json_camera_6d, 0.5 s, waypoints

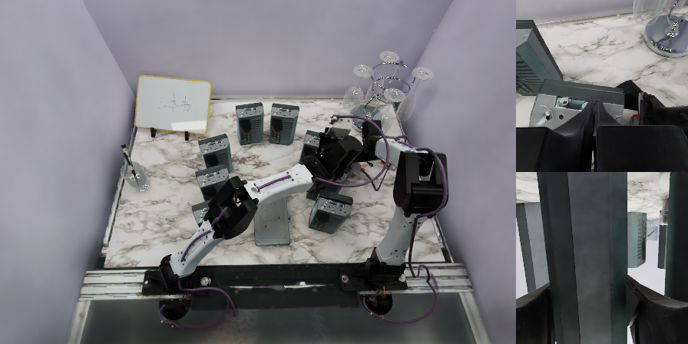R 221 -66 1014, -76 11 64, -29 82 -49, 59. L 226 -109 930, 13 -71 69, 99 13 -6, 3. Camera 940, 1 -50 -87
{"right": {"position": [0.221, -0.066, 1.014], "rotation": [0.577, 0.561, 0.594, -0.293, 0.821, -0.491], "gripper": 0.059}, "left": {"position": [0.226, -0.109, 0.930], "rotation": [0.047, -0.692, -0.720, 0.991, 0.125, -0.055], "gripper": 0.003}}

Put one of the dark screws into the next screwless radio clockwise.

{"right": {"position": [0.222, -0.067, 1.014], "rotation": [0.577, 0.562, 0.592, -0.293, 0.820, -0.492], "gripper": 0.048}, "left": {"position": [0.226, -0.108, 0.936], "rotation": [0.054, -0.696, -0.716, 0.991, 0.124, -0.046], "gripper": 0.000}}
